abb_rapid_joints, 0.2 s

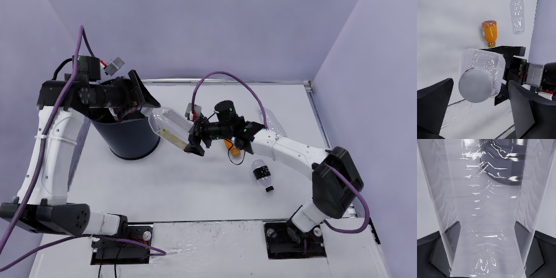R joints 41 94 67 -2 -35 -16, 287 65 201, 16 90 -39, 98 -19 -2, 71. L joints -6 84 101 -66 29 -30, 313 179 343, 53 -55 -65, 3 -75 66, 72. Camera -110 9 856, 52 -2 -85, -2 -100 1
T_ROB_R: MoveAbsJ [41.1,94.2,67.5,-2.1,-34.8,-15.9], vmax, fine, tool0;
T_ROB_R: g_MoveTo 70.7;
T_ROB_L: MoveAbsJ [-6.0,83.7,101.2,-66.1,29.4,-30.2], vmax, fine, tool0;
T_ROB_L: g_MoveTo 72.5;

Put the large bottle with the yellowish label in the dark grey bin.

T_ROB_R: g_MoveTo 29.7;
T_ROB_L: MoveAbsJ [-6.1,84.2,101.4,-66.1,29.2,-30.4], vmax, fine, tool0;
T_ROB_L: g_MoveTo 73.2;
